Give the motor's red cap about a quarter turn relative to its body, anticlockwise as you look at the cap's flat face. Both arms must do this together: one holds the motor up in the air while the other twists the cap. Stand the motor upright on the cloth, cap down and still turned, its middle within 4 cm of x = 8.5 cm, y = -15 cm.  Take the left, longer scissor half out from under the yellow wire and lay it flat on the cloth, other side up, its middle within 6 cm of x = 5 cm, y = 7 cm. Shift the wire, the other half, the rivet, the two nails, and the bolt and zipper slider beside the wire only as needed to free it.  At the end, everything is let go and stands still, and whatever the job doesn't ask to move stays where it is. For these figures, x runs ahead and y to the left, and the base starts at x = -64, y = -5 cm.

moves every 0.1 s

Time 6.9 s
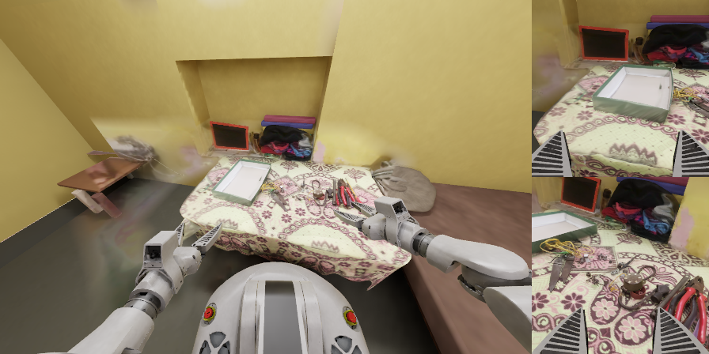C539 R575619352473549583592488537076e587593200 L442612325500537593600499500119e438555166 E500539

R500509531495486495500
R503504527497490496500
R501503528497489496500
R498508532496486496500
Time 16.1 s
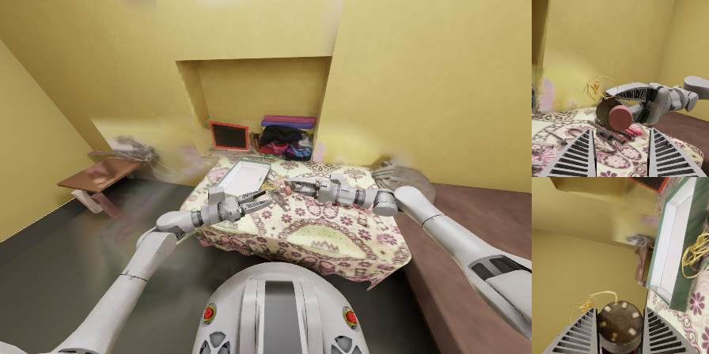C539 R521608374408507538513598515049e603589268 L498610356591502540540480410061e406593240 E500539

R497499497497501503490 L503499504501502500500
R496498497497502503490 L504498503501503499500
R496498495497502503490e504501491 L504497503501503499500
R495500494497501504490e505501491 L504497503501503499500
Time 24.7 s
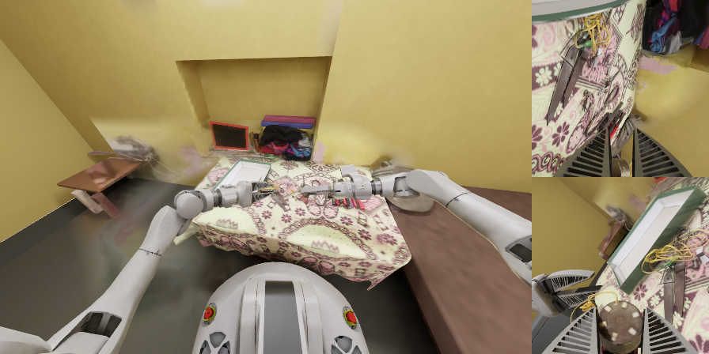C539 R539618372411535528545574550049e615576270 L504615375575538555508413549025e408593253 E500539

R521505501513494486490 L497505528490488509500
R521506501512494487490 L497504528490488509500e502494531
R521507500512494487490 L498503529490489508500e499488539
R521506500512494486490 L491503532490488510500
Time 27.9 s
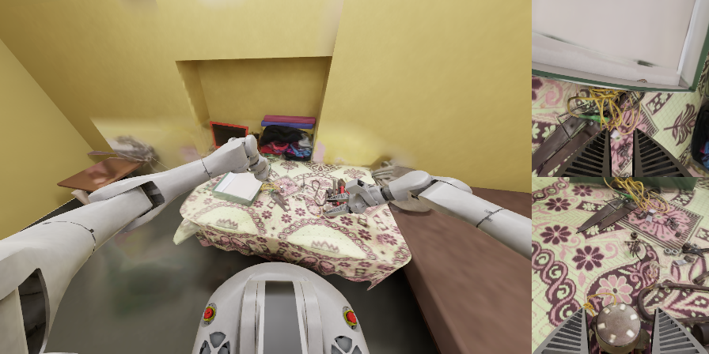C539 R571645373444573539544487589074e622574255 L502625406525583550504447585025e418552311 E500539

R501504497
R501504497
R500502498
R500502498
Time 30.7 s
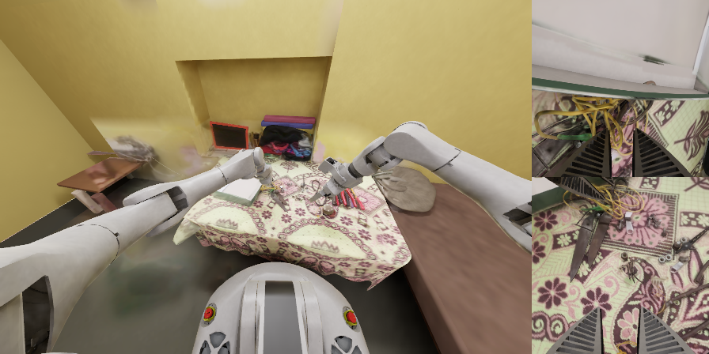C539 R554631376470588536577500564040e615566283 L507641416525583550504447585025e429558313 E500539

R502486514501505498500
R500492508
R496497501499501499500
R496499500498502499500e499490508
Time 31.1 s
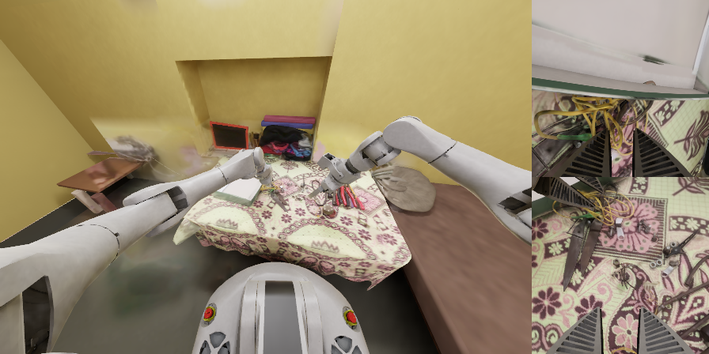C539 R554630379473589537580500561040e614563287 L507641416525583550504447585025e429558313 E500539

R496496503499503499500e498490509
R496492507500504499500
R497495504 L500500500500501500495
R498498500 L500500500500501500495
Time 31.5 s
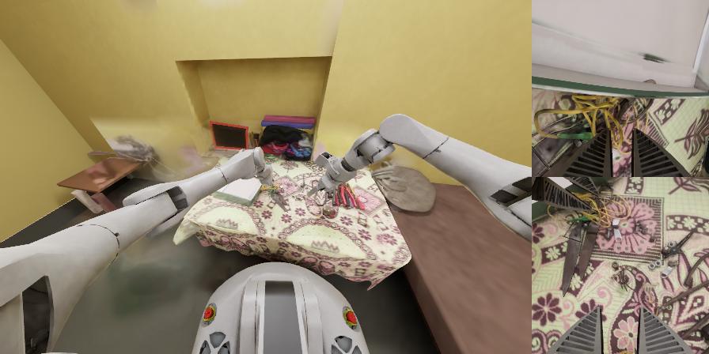C539 R552629380475589537582499557040e613561289 L507641416525583550504447585021e429558313 E500539

R500498499 L499500500500500500490
R500498499e503495500 L499500500500500500490
R500498499 L499500500500500500492
R501496502 L499500500500500500495
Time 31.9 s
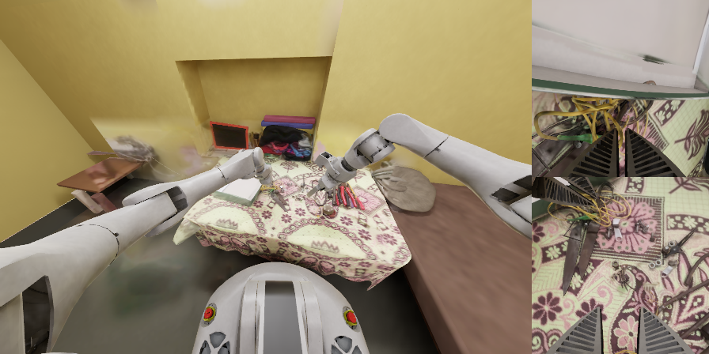C539 R552628380475590537582499557040e613560289 L507642416525583550504447585006e429558313 E500539

L500500500500500499495
hold
hold
hold
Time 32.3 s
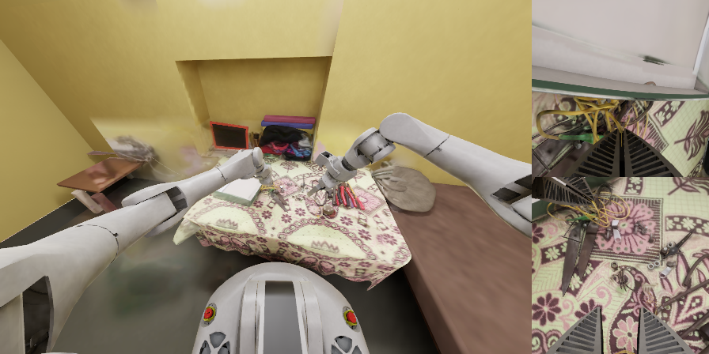C539 R553628380475590537582499557040e613560289 L507642416525583550504447585001e429558313 E500539

hold
hold
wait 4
L502492499
L504484499
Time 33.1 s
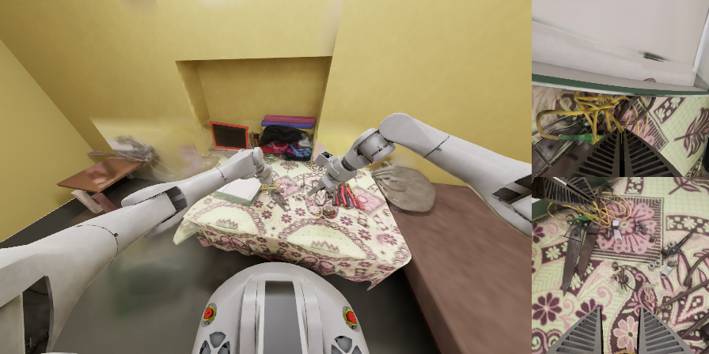C539 R552628380475590537582499557040e614559289 L508640416526583550504448585001e429558313 E500539

L503476500
Re509486499 L501472501
Re510483499 L499466502
R504489508 L498461503
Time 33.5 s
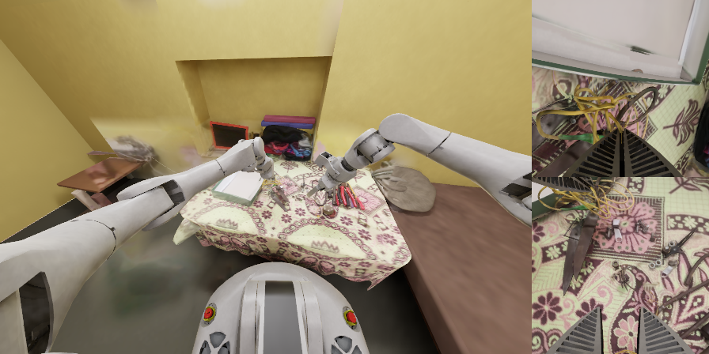C539 R552628380475589537582499557040e616556289 L509630415526583549504448585001e427554314 E500539

R500498501 L498473504
R501504496 L493479503
R501504497e508484498 L488478499
R494502500499500500500e503483505 L478481498
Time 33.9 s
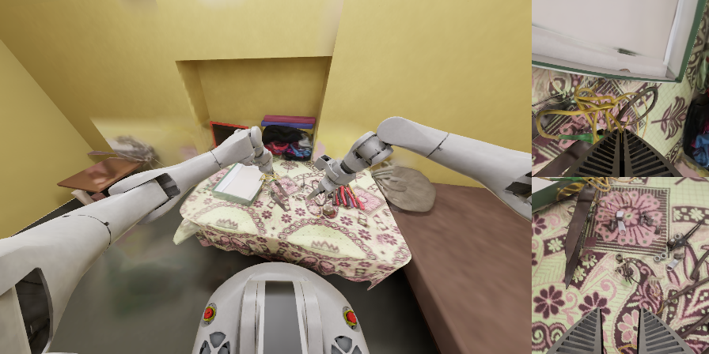C539 R552630379475590535582500558040e616555290 L507621414526583550504448585001e424550314 E500539

R487491510501501500500 L470489495e475490492
R481504502497501498500 L464498491e471493488
R477509499496501498500 L460497493
R477509499496501497500e484489519 L461499492
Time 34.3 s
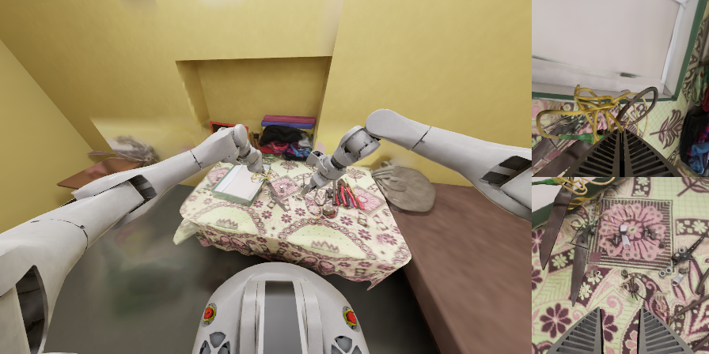C539 R544630380477592533583500556040e610553296 L493619411526583550504447585001e413548309 E500539

R474510498495501497500e480486522 L462502490
R470500509497502497500 L462502490
R468505506496503496500 L462502490
R481506501498501497500 L476501494
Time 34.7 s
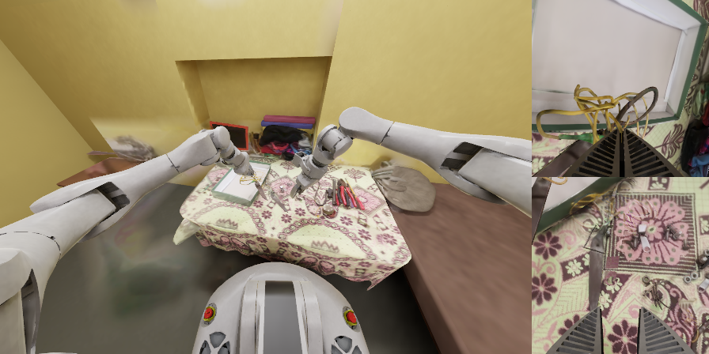C539 R532632381481594528584500555040e600551305 L480619408526583550504447585001e403547302 E500539

R483506502498501498500e486486512 L482502495
R482509502497502497500e482483515 L484500495
R480501507498502497500 L482500496
R486502506499502497500 L485500497
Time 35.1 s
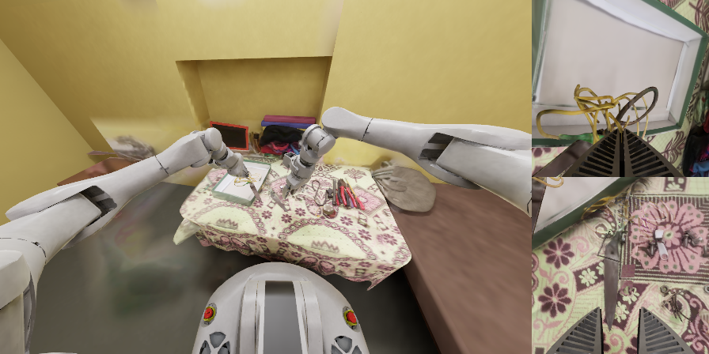C539 R524634382484595525585501553040e593547311 L473619406526583550504448585001e399546298 E500539

R494504502 L491500498
R497505501499502498500 L496500500
R498506502498502498500e493484506
R498505502499501497500e493482507
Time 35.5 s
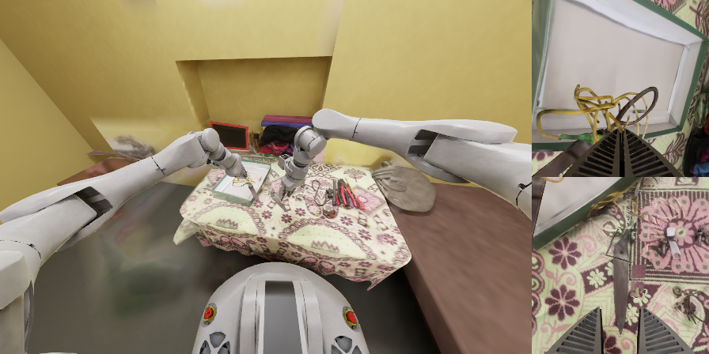C539 R520636381485596522585501553040e588545313 L472619406526583550504448585001e398546297 E500539

R498497508
R501501505500502498500
R504505503499502498500
R504505503
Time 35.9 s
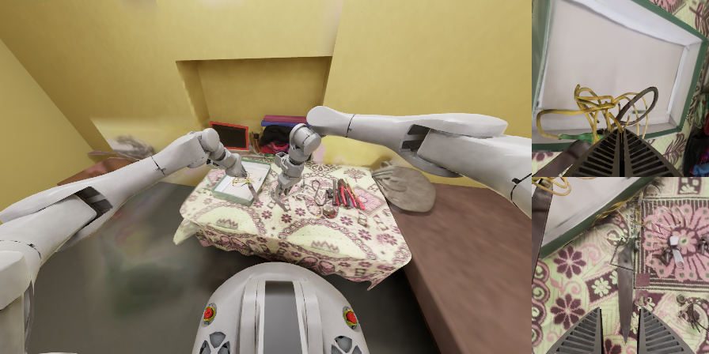C539 R517635383485596522585501552040e585543315 L472619406526583550504448585001e398546297 E500539

R504505501e497489503
R506505501500501497500e499487503
R505499506
R507500505
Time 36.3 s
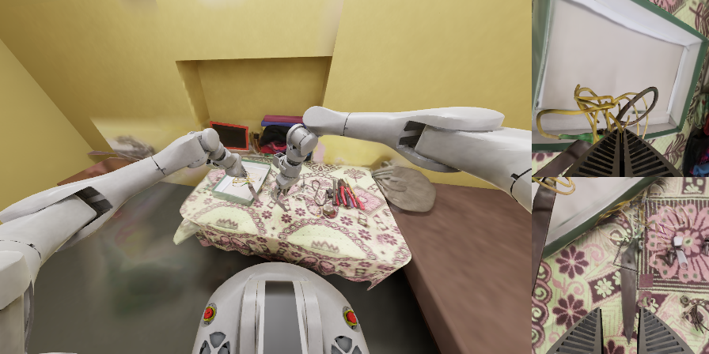C539 R515635382486597522585500553040e584541315 L472619406526583550504448585001e398546297 E500539

R509503503
R510504503
R510504503
R506501503
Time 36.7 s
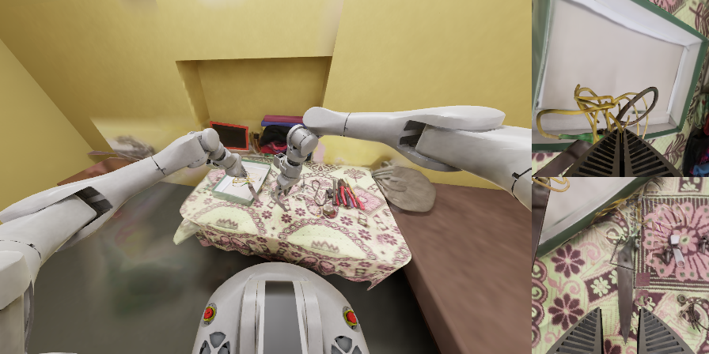C539 R517636383487597522585499552040e584541315 L472619406526583550504448585001e398546297 E500539

R504500501
R503500500
R502501500
hold
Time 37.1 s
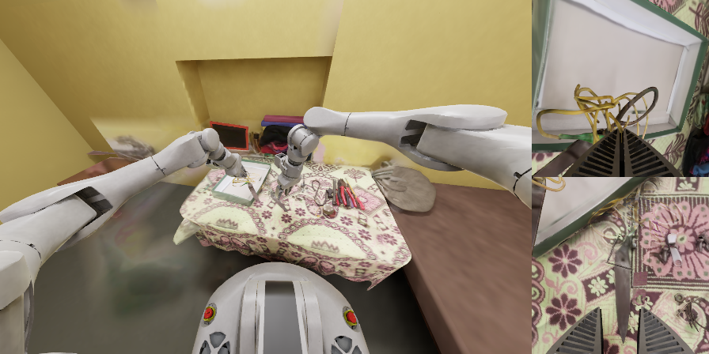C539 R518636383488597522586499551040e584540315 L472619406526583550504448585001e398546297 E500539

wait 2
R498505504
R496509508
R493518512
R491524513
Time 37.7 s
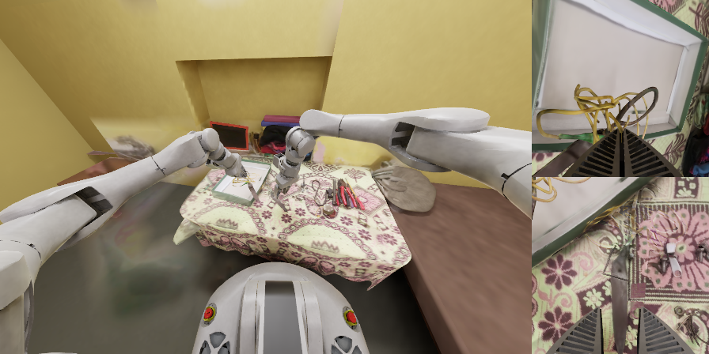C539 R516639389487596523586499551040e579542316 L472619406526583550504448585001e398546297 E500539

R493519505
R494517502
R496518505e483502501
R495517504e483501501
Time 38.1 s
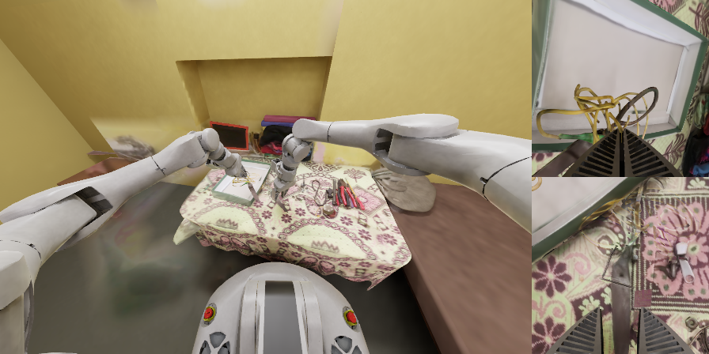C539 R514647390488597521586499551040e573544317 L472619406526583550504448585001e398546297 E500539

R494507508
R497506506
R499508502
R499510500
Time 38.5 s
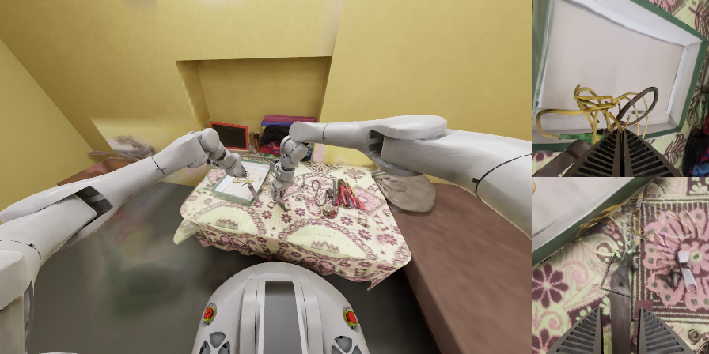C539 R513649393488597523586499551040e570545317 L472619406526583550504448585001e398546297 E500539

R500510499
R500509499
R500509498
R500509498
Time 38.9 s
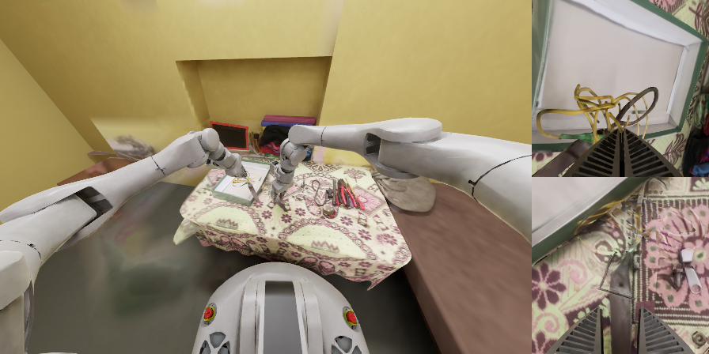C539 R512651393488597523586499551040e569546317 L472619406526583550504448585001e398546297 E500539

R500508498
R500506499
R501504499
R501503499
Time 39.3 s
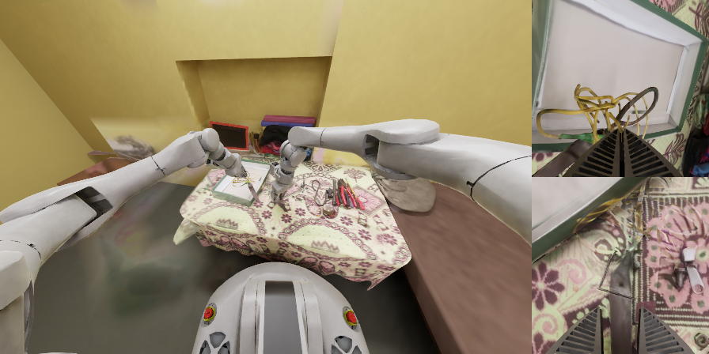C539 R512653393488597522586499551040e569547317 L472619406526583550504448585001e398546297 E500539

R501503498
R501503498
R501502499
hold
hold
hold
R500501500
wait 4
R500501500499499500495
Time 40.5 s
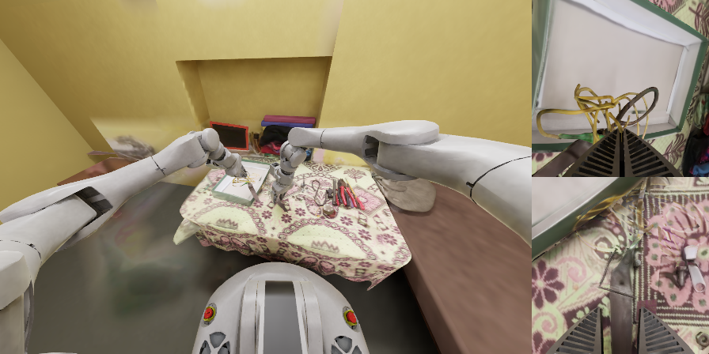C539 R513653392488597522586499552039e569547317 L472619406526583550504447585001e398546297 E500539

R500501500499499500495
R500500500500500500500 B500500500
R500500500
hold
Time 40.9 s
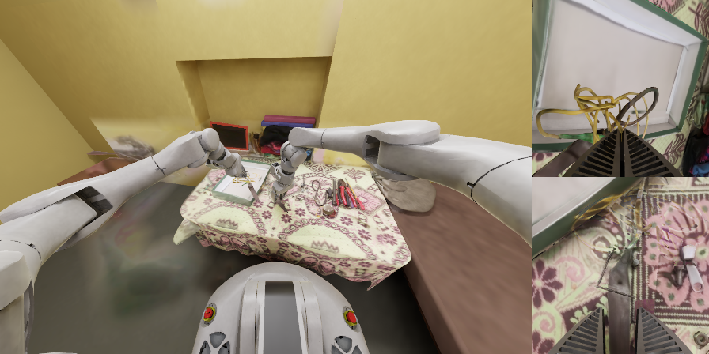C538 R513653392488597522586499552035e569547317 L472619406526583550504447585001e398546297 E500539

hold
hold
hold
R499500499500500500495
R499500499500500500495
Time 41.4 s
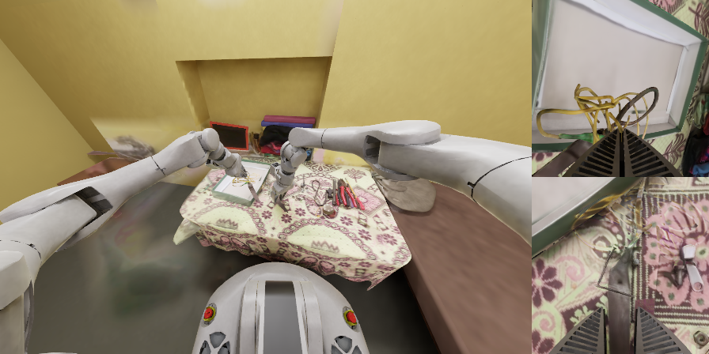C538 R513653392488597522586498552032e569547317 L472619406526583550504447585001e398546297 E500539

R500500500500500500494
R499500499500500500494
R499500499500500500494
R499500500499500500494
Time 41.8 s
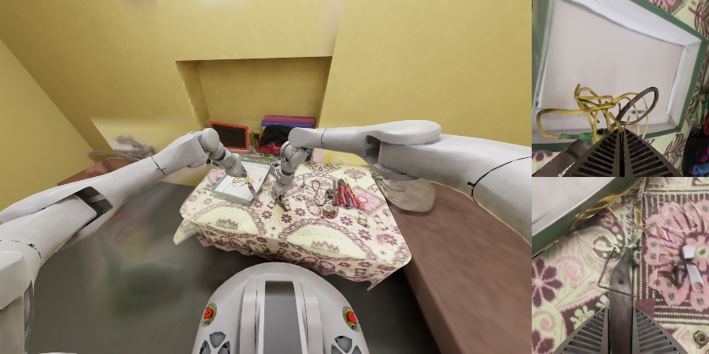C538 R513653392488597522586499552024e569547317 L472619406526583550504447585001e398546297 E500539

R500500500500500500494
R501500499500500500495
R501500499500500500495
R500500500500500500507
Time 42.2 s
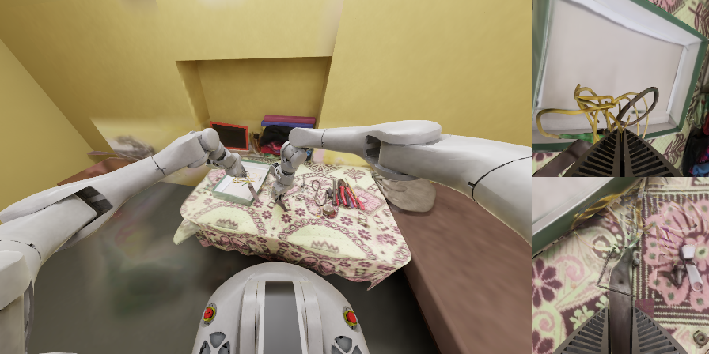C538 R513653392488597523586498552023e570547317 L472619406526583550504447585001e398546297 E500539

hold
hold
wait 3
R499494499
R500488499
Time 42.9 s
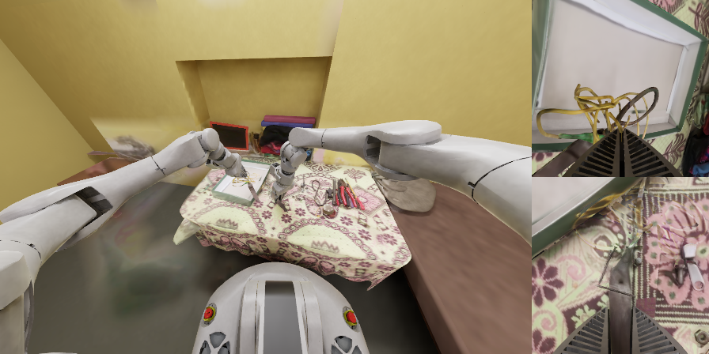C538 R513653392488597522586499552023e570547316 L472619406526583550504447585001e398546297 E500539

R501488500499501503500
R503490501499501505500
R505493498498502509500
R506493498498504512500
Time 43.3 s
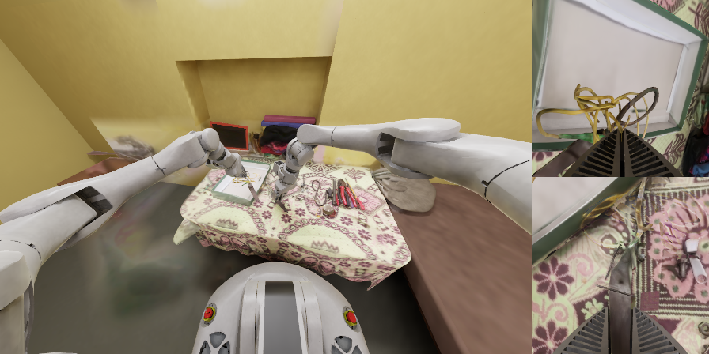C538 R513650390479596519586509550023e578546315 L472619406526583550504447585001e398546297 E500539

R510494498498505515500
R510496494497505517500
R513497494497506518500
R512497494496506518500
